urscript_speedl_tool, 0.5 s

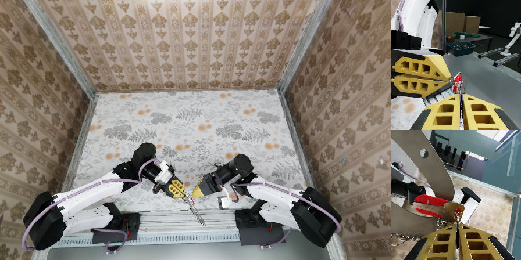R -7 722 194, -82 -3 -56, 21 -94 -26, 2. L -54 724 196, 82 8 -57, -56 -9 -82, 2. Camera 973, -1 85 53, 100 1 0

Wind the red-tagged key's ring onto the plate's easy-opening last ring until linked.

speedl(in_tool([-0.001, -0.001, 0.001, -0.01, 0.01, 0.00]), a=5) # right
rq_move(255) # right
speedl(in_tool([0.000, 0.000, 0.000, 0.00, 0.00, 0.00]), a=5) # left
rq_move(255) # left
